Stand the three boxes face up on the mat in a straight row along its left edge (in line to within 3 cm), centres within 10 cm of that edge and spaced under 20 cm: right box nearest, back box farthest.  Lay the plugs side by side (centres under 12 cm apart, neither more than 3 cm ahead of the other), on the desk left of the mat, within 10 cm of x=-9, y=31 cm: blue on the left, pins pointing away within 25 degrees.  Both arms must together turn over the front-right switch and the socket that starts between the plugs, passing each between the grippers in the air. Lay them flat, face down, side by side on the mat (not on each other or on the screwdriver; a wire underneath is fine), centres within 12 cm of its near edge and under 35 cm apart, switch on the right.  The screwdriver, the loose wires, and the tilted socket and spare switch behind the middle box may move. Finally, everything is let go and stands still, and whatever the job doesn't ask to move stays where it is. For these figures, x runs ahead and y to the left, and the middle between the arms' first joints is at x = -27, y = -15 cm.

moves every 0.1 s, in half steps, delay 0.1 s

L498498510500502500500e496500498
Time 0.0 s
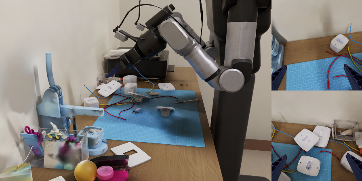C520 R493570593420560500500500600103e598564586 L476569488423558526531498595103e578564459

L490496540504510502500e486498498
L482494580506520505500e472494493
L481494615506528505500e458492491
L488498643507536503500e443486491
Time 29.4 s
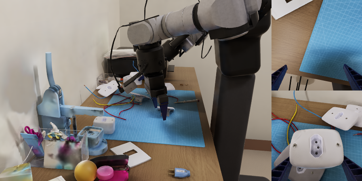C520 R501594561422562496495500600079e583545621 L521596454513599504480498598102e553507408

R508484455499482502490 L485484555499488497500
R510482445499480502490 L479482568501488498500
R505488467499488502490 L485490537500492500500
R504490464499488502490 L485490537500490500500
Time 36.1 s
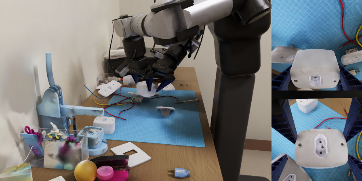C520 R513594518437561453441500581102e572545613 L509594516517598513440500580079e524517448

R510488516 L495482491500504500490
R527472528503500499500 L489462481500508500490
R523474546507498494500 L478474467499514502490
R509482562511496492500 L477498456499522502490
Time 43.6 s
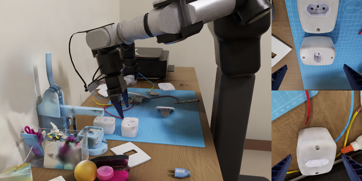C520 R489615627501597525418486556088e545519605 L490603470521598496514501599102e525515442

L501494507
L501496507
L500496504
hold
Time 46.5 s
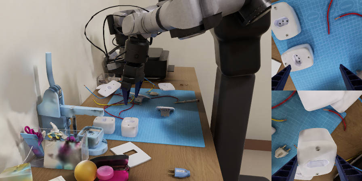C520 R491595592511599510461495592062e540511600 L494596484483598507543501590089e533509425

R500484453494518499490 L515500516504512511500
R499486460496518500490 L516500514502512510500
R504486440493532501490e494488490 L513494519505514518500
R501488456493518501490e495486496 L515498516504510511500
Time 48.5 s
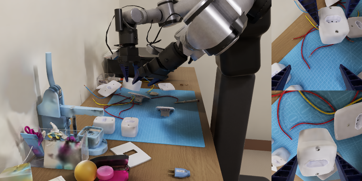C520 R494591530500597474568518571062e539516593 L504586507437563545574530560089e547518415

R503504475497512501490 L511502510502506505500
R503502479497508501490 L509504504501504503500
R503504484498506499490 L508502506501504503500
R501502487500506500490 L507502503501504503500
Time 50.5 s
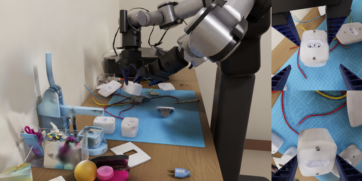C520 R495592522496596472577521560062e540519591 L505588514437558551576533556089e548523417

L473518510
L477516507
L482512505
L485510504
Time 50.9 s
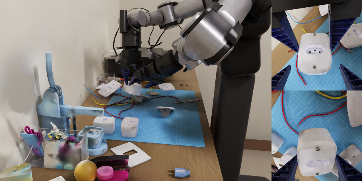C520 R495592522496596472577521560062e540519591 L501591516437558551576533556089e546526420

L486510502
L486508502
L486508502
L486508502
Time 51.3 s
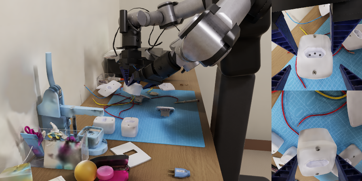C520 R495592522496596472577521560062e540519591 L499592518437558551576533556089e545527422

L487510500
L491506500499500502460
L493502497499500502460
L495502496499500502460
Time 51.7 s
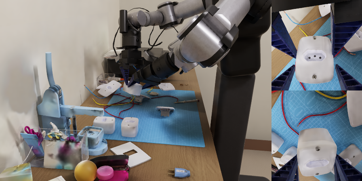C520 R495592522496596472577520560062e540519591 L498593519437558552576533556067e545528423

L495504496497498501460
L495504496498498499460
L495502496500500500460
L495502496
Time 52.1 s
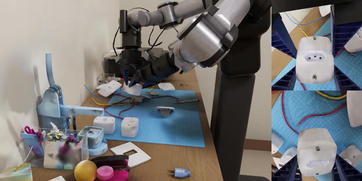C520 R495592522496596472577521560062e540519591 L498593519437558552576534555061e545528423

L495502496
L497502496
L497502496
L497502496
L497502496
L497502496
L497502496
L497502496
L497502496
L497502496
L497502496
L497502496
R500500500500498500525 L497502496
R500500500500498500525 L497502496
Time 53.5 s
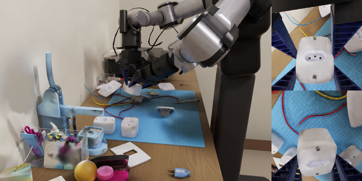C520 R495592522496596472577521560064e540519591 L497593519437557552576534556061e545528422

R500500500500500500520
R496502503 L504496506
R496502503 L505496504
R496502503 L505496504
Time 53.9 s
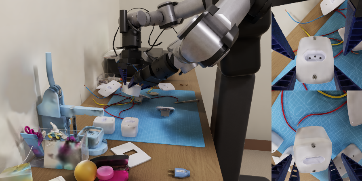C520 R495592522497596472577521561086e540519591 L497594518436558551576534556061e545528422

L505496504
R501478512 L518486491500498500490
R506456520500502500500 L532476475501496498490
R519464535499506497500 L534482461506490496490
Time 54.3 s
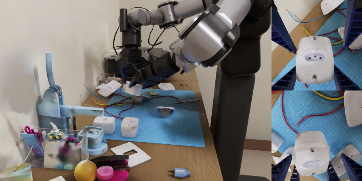C520 R495589524497596472577520560086e540518594 L499592516436558550575534557061e546527421

R535484547498510495500 L532490451509482495490
R540496552498510495500 L531496453507482494490
R542506546498508495517 L526498459506484496490
R543518549499510493517 L520502457509480495490
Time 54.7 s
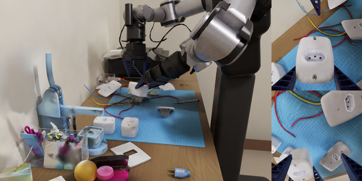C520 R501586534497596471582519554090e544517605 L505591506432558545568529567061e553525415

R545522550497512492509 L521506455509480495490
R528512529497506496500 L513504473504488497490
R530514530499506497500 L515504474504488495490
R536516541498510495500 L516502466509482495490
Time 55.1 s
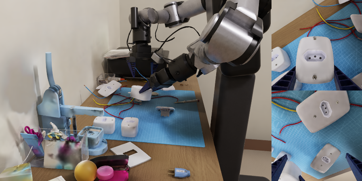C520 R508589543498596471586516548102e551519615 L508592498428558539560524576061e559525411

R542522555499512493500 L519506456509480495490
R528512531498508495500e531514528 L513502473505488498490
R530514530498508495500e535514525 L513502473504488497490
R536516541498510495500 L517502464507482494490
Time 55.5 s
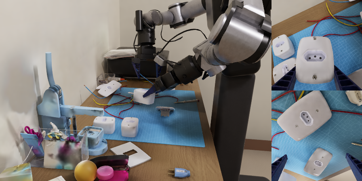C520 R515593552500595470590513542102e558520623 L511593491425558533551518584061e564524409

R542522555499512493500 L519506456507480494490
R528512529497508496500 L512502475505488498490
R529514532497508496500 L513502473505488498490
R536516541498510495500 L516502461509482495490
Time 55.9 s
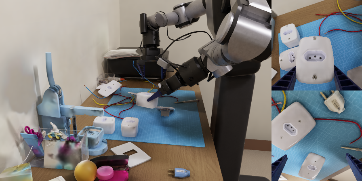C520 R521596561501595469593511535102e567520630 L514594484423558527541513590061e568522406

R545524554499512493500 L519506454507480494490
R528512529497508496500 L512502475504488497490
R529514532498508495500 L512504475504488495490
R536516541498510495500 L515506463509482495490
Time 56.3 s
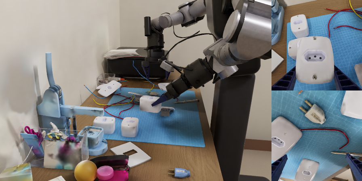C520 R528600570502595468596508528102e575519635 L517595476423560520531507595061e571520405

R544522556499514493500 L519508456508480497490e527488490
R528512531498508495500 L513506473504488497490
R528514531500508496500 L507522477501492498490
R535518543498510495500 L505536476503490499490
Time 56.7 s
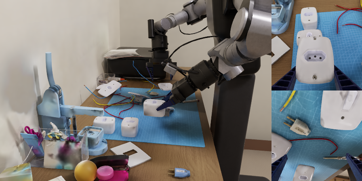C520 R535603579502594467598505520102e584515640 L520597470422561515519500598061e575519403

R544522552499512493500 L509544471501490498490
R531516541498512495500 L507548481
R525512532498508495500 L502550490
R519510526499506497500 L501544494
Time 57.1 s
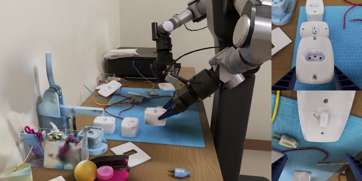C520 R542607587504594466599501513102e590513642 L521605467422561512515499599061e577522404

R514508518 L501534494
R507504508 L501528494
L500524496
L500520496
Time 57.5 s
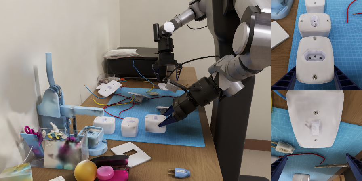C520 R544608591504594466599500511102e593511643 L521612467422561512515499599060e578527406

L498516495
L498514495
L497514496
L499514497
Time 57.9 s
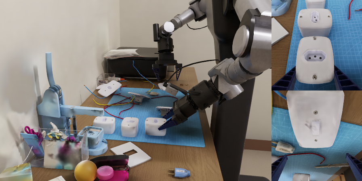C520 R544608590504594466599500511102e593511643 L521614466422561512515499599061e578528407

L497512496
L497508496
L497504496
L499504497
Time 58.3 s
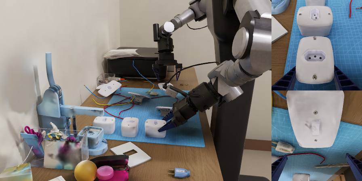C520 R544608590504594466599500511102e593511643 L521616466422561512515499599061e578529407

L499502497
hold
hold
L499500497500500500528
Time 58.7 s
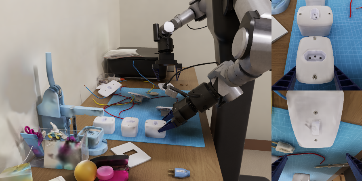C520 R544608590504594466599500511102e593511643 L521616466422561512515500599060e578529407

L499500497500500500528
L501500498500500500522
L500502500
hold
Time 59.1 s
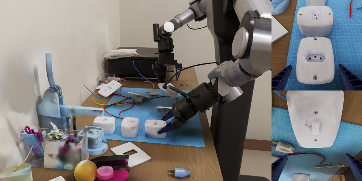C520 R544608590504594466599500511102e593511643 L521616466422561512515500599086e578529407

hold
hold
R500516500501502498500 L509486500
R497530501 L519472498
R499536497 L526462501
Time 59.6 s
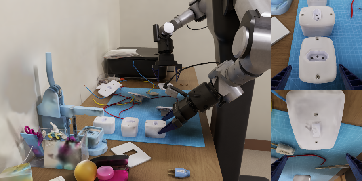C520 R544610591504594466599500510102e592513643 L522615465422561511515501599086e579528407

R499532497 L525466503
R502526496 L522470506
R502522496500502500500 L518476504
R502514496 L511484505
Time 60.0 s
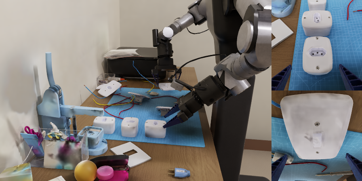C520 R543616590504594466600500510102e591517641 L526608465422561511515501599086e580524404

R504512497 L509486504
R502512496 L509486504
R504510497 L512486503
R504510497 L509486504
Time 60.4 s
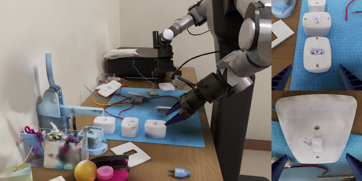C520 R543618590503594466600500509102e591518641 L527606464422561511515500599086e580522404

R501510498 L509486504
R502510496 L509486504
R501508498 L509490504
R501504498 L505494504
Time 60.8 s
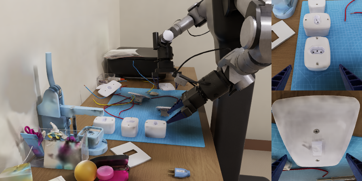C520 R543620589503594466600500509102e591519640 L529604464422561512515500599086e581521403

L503496504
L503496504
L502496505
L502496505
L503496504
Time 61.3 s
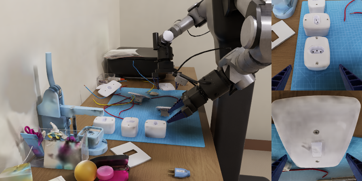C520 R544620589503594466600500509102e591520640 L529604464422561512515500599086e581521403

hold
hold
hold
hold
R500500500500500500460
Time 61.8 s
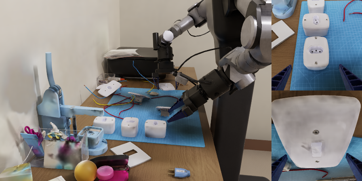C520 R544620589504594466600500509102e591520640 L529603465422561512515500599086e581521403

R500500500500500500460
R500500500500500500460
R500500500500500500460
R500500500500500500460
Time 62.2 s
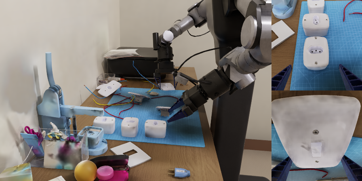C520 R544620589504594466600500509082e591520640 L529603465422561512515500599086e581520403

R500500500500500500460
R490476489 L498494510504504497460
R482454478 L494486522508506497460
R474438475492504498490 L490480526512508499472
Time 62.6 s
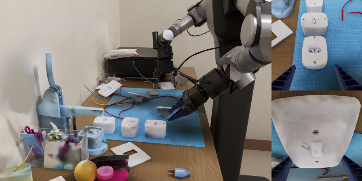C520 R543617588504594466600499509082e590519640 L529603466423562514517498599063e580519403

R478434476486508496490 L490480526512508499491
R476436480486508496490 L489480524510508498500
R486462487490504498490 L492488516505504498500
R486460491485508495490 L492482523509506500500
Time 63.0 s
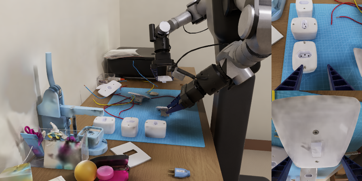C520 R538604582504590457600497505082e589515641 L528599471425562523522491597045e578514401

R486442487476514489490 L489472537517512497500
R486456493483512494490 L487476527512510499500
R488456492481512493490 L486476529512510499500
R487442485472516489490 L489472541518512495500
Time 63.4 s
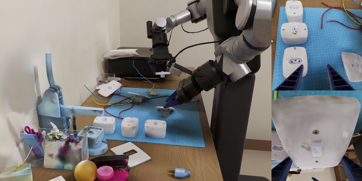C520 R536595579506583444600492498082e589514642 L527595476428562533528482594045e575510401

R486460496483512494490 L487476527512508499500
R489460495484512492490 L489478528512510499500
R488440483473516487490 L488472539517514497500
R488460492481512493490 L487476527512510499500
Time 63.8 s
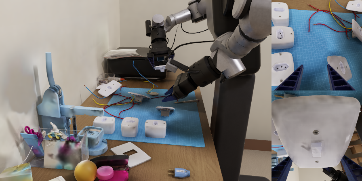C520 R533582576504570429598483489082e590514642 L526590484434559547536469588045e572504400

R489462490481512493490 L489476528512510499500
R486442482472518489490 L488470539518512495500
R480438482468520487490 L484464543519516498500
R482446483469518486490 L483466541519516498500
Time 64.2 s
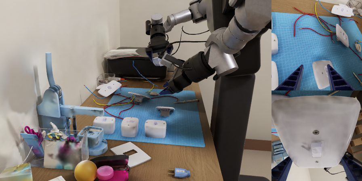C520 R530573573501558418595475483082e591515642 L525585491440556558541459582045e570500400

R482450483468518487490 L481472535517514497500
R482452483468520487490e519530493 L479472534516514499500
R484460483468520487490 L479472534517516497500
R483460481468518489490 L480474533517516497500
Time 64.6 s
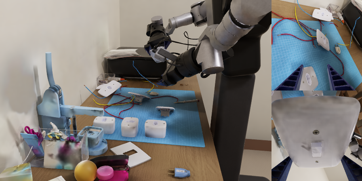C520 R526561568492534406589460478082e594520640 L523577502452547574549444567045e569499401

R482466483468520487490 L480474533516514499500
R482468483467520486490 L480474533517512497500
R483472481467518486490 L478474532517514497500
R483474481468518487490 L478474534517514497500
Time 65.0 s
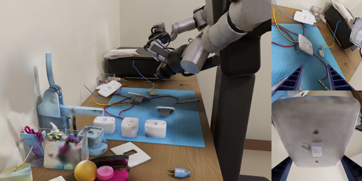C520 R521554564481512403581446477082e598527638 L521570510461537584553435554045e566502402

R483476481468518487490 L480470542520518496500e432490523
R483480481468518487490 L481468544522520495500e430492527
R484482483468518487490 L480468543520518496500
R484482483466518488490 L479472539516516499500
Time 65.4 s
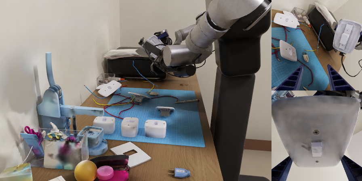C520 R518550560469495405574436480082e602534633 L520564518472526593555426537045e557501406

R482486483466520488490e537560449 L479472539517514497500
R482488483468520487490e541562442 L478474538517514497500
R483488485468518487490 L480472537517514497500
R486490487472516489490 L480478533514512498500
